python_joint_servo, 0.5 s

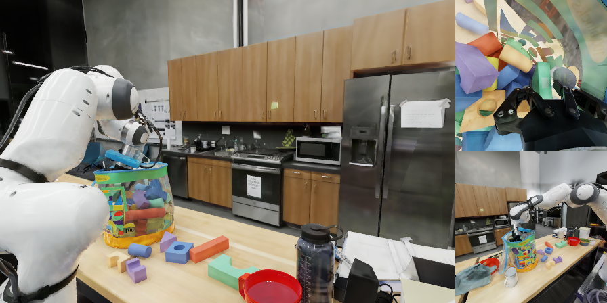R joints 28 36 10 -83 20 106 -3, 477 467 179, -41 22 -89, -44 80 41, 58. Camera -173 -478 490, 86 50 -14, 50 -87 -3
arm.servo_j([0.487, 0.620, 0.178, -1.444, 0.346, 1.846, -0.057])
arm.gripper.move(0.058)

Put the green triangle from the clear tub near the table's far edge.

arm.servo_j([0.531, 0.636, 0.144, -1.459, 0.302, 1.913, -0.013])
